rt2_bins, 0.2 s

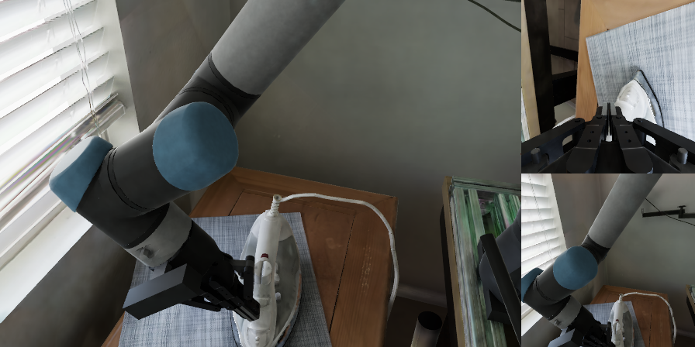R 371 123 123, -56 -18 -81, 80 14 -59, 1. Camera 245 485 621, 23 -78 -58, -96 -28 0

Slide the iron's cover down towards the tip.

0 125 129 124 130 128 127 255
